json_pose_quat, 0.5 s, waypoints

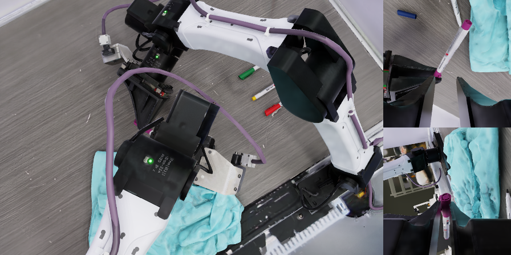R 313 13 127, -35 87 -34, 12 -32 -94, 13. L 244 0 168, 15 -17 -97, -64 73 -23, 30. Camera 146 0 759, 16 -10 -98, -53 -85 0
{"right": {"position": [0.313, 0.013, 0.127], "rotation": [0.562, -0.805, -0.153, 0.113], "gripper": 0.013}, "left": {"position": [0.244, 0.000, 0.168], "rotation": [0.040, -0.351, 0.929, -0.107], "gripper": 0.030}}

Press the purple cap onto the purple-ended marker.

{"right": {"position": [0.319, -0.003, 0.116], "rotation": [0.536, -0.818, -0.177, 0.109], "gripper": 0.000}, "left": {"position": [0.243, -0.006, 0.144], "rotation": [0.058, -0.567, 0.819, -0.068], "gripper": 0.031}}
